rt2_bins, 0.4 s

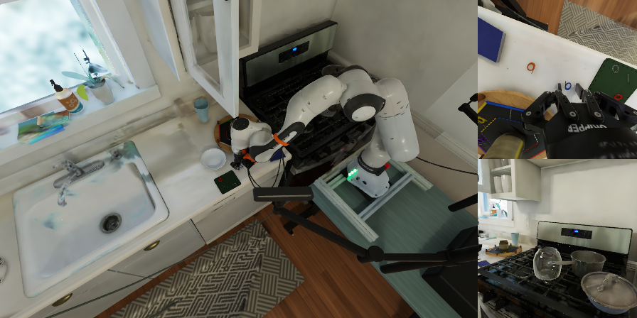R 534 -372 11, 0 0 -100, 95 31 0, 40. Camera 867 132 1056, -28 -44 -85, -84 54 0

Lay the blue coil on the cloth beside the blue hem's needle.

0 128 128 128 127 128 128 255
